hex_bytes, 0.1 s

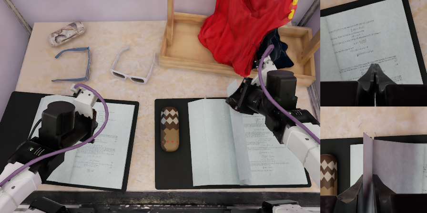R 204 710 345, -34 64 69, 90 44 3, 10. L -222 717 272, 27 66 70, 94 0 -35, 0. Camera 841, -3 91 42, 100 3 0

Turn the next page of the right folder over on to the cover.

7F9803802800800800E2A800800800800800800FFF
